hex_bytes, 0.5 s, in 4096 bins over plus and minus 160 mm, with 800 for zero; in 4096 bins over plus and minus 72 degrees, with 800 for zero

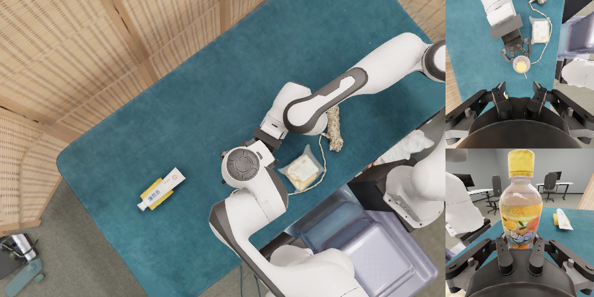R 81 1330 85, -48 34 -81, -85 6 52, 52. L 38 1150 68, 0 100 0, 59 0 -81, 65. Camera 1444, 0 99 12, 100 0 0

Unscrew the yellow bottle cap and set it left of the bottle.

80C7B884C83183D79BDCD9698B08EB7FE8017FF3CC
